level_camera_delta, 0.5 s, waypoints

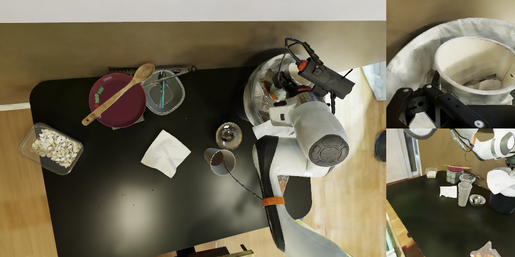R 451 564 127, 35 75 56, 89 -8 -44, 81. Camera 840, 21 98 -5, 98 -21 0

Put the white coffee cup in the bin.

R501501499499501500499
